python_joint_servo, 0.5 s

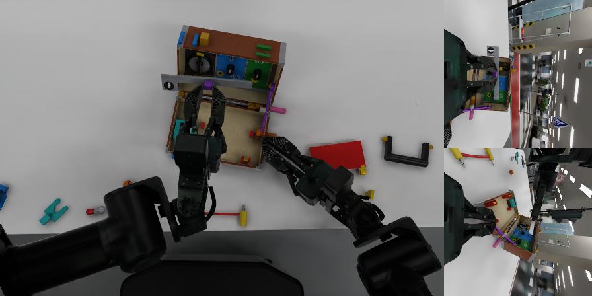R joints 3 -35 24 -94 -22 -1 22, 461 -106 36, 65 69 -32, 73 -69 1, 0. L joints -40 31 -80 -102 57 -4 64, 542 19 134, 95 -8 -29, -7 -100 4, 16. Camera 303 -1 843, 17 -1 -98, 2 -100 2
right.servo_j([0.046, -0.613, 0.427, -1.642, -0.380, -0.022, 0.379])
right.gripper.move(0.000)
left.servo_j([-0.705, 0.544, -1.389, -1.786, 0.991, -0.063, 1.121])
left.gripper.move(0.016)

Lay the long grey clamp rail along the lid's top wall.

right.servo_j([0.048, -0.615, 0.433, -1.639, -0.378, 0.002, 0.375])
left.servo_j([-0.717, 0.421, -1.433, -1.564, 0.829, -0.168, 1.008])
left.gripper.move(0.000)
